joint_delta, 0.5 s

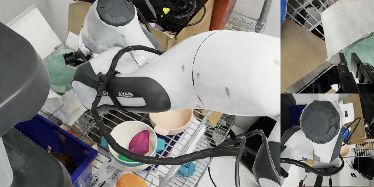R joints 4 64 -18 -65 15 157 20, 875 -128 155, 49 -16 -86, 50 85 12, 15. Camera 352 328 872, 38 -50 -78, -80 -60 0

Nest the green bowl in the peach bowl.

R482587495624495479513500
